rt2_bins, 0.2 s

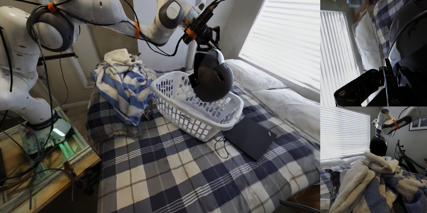R 742 -540 535, 41 -70 -58, -32 48 -82, 8. Camera 94 -728 732, 55 47 -69, 66 -75 1

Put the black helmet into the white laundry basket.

0 130 129 106 128 129 129 255
